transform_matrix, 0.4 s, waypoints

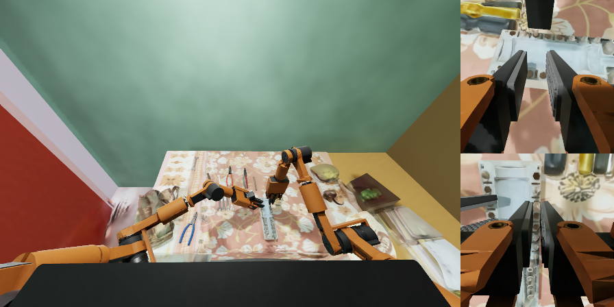R 468 -214 55, 0 0 -100, 1 -100 0, 6. L 465 -162 39, 10 -76 -64, -99 -13 0, 16. Base. Camera 55 -1 791, 73 -1 -69, -1 -100 0
right matrix: 1.000 0.011 0.003 0.468 0.011 -1.000 0.001 -0.214 0.003 -0.001 -1.000 0.055; gripper: 0.006
left matrix: 0.084 -0.992 0.097 0.465 -0.635 -0.128 -0.762 -0.162 0.768 0.002 -0.640 0.039; gripper: 0.016
base: 0.000 0.000 0.000

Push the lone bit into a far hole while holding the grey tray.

right matrix: 1.000 0.012 0.008 0.469 0.012 -1.000 0.003 -0.214 0.008 -0.003 -1.000 0.053; gripper: 0.000
left matrix: 0.083 -0.992 0.095 0.465 -0.644 -0.126 -0.755 -0.160 0.761 0.001 -0.649 0.037; gripper: 0.017
